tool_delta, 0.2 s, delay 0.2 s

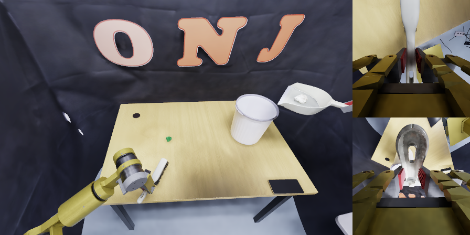R 687 438 509, -48 80 37, -64 -3 -77, 25. L -130 772 317, 6 99 13, 92 0 -40, 18. Base. Camera 912, 0 70 71, 100 0 0

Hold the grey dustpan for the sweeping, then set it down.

R500500500500500500475 L500500500500500500482 B519497500
